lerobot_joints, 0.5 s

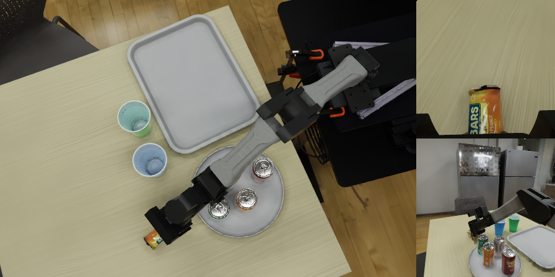R joints 24 160 120 3 0 0, 605 270 26, 73 33 -60, 41 -91 0, 35. Camera 490 322 1104, -6 -25 -97, -97 25 -1
{"j1.pos": 24.0, "j2.pos": 160.3, "j3.pos": 120.3, "j4.pos": 2.8, "j5.pos": -0.4, "j6.pos": 0.0, "grip.pos": 48}

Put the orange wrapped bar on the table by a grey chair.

{"j1.pos": 23.9, "j2.pos": 160.0, "j3.pos": 119.9, "j4.pos": 3.3, "j5.pos": -0.4, "j6.pos": -0.1, "grip.pos": 86}
